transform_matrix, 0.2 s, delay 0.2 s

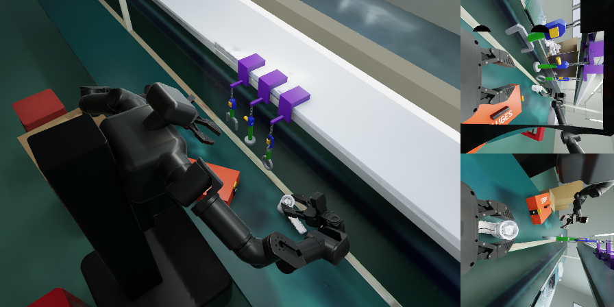R 400 -281 84, -8 90 -44, 100 9 1, 57. L 308 122 173, 43 -80 -43, -88 -47 0, 54. Camera -234 -789 1292, 37 54 -76, 82 -57 -1
right matrix: -0.054 0.996 -0.077 0.400 0.435 0.093 0.896 -0.281 0.899 0.014 -0.438 0.084; gripper: 0.057
left matrix: 0.199 -0.883 0.426 0.308 -0.378 -0.470 -0.798 0.122 0.904 -0.002 -0.427 0.173; gripper: 0.054

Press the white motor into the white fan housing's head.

right matrix: -0.052 0.995 -0.081 0.399 0.434 0.095 0.896 -0.280 0.899 0.012 -0.437 0.078; gripper: 0.016
left matrix: 0.198 -0.884 0.424 0.308 -0.378 -0.468 -0.799 0.122 0.904 -0.002 -0.427 0.172; gripper: 0.055
